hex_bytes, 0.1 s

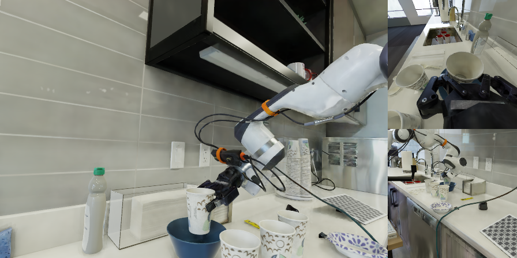R 27 182 596, -72 49 -49, -54 4 84, 80. Camera 316, 0 -7 100, 100 -6 0

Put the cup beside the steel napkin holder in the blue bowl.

7D97FE8248057F97FA180
